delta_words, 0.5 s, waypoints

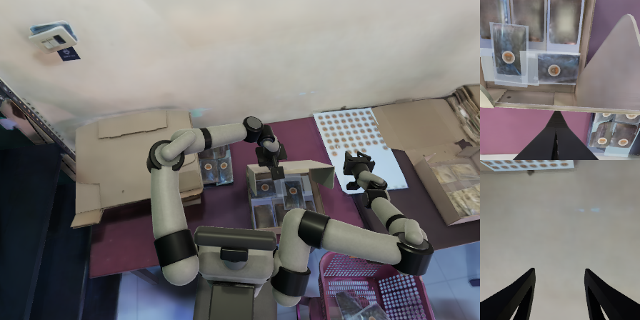R 448 964 609, 2 34 94, -100 0 2, 44. L 117 945 539, 2 100 -7, -98 1 -17, 0. Camera 1263, 1 86 52, 100 -1 0

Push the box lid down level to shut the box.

R right 0 tipaway 0 open 1 L right 1 down 54 near 51 tipnear 1 ccw 1
